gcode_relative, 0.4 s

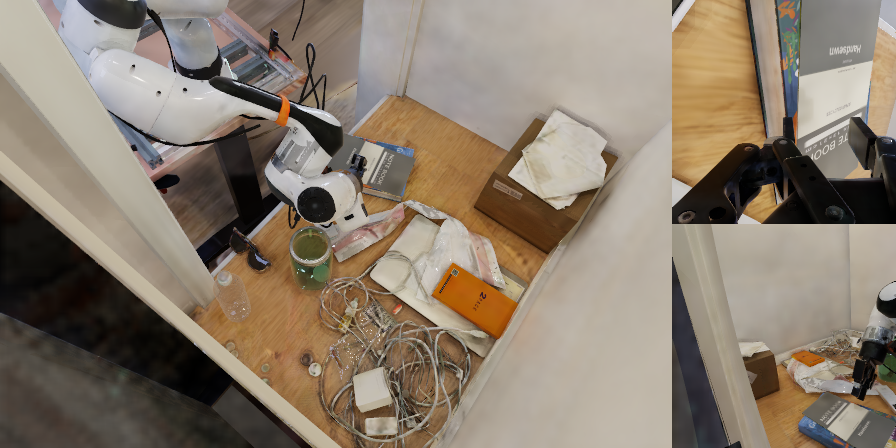R 507 109 68, -29 65 -71, -30 64 71, 45. Camera 917 -361 997, -34 32 -88, 67 74 2

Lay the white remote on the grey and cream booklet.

G91 G1 X0.1 Y0.7 Z0.6 A-0.1 B0.1 C0.1 S44.9
